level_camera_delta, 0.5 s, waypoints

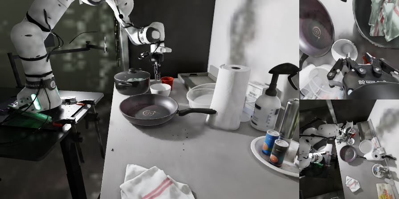R 46 398 1210, 0 98 -20, -13 19 97, 62. Camera 503, -1 41 91, 100 1 0

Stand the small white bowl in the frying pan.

R507504500498498496499
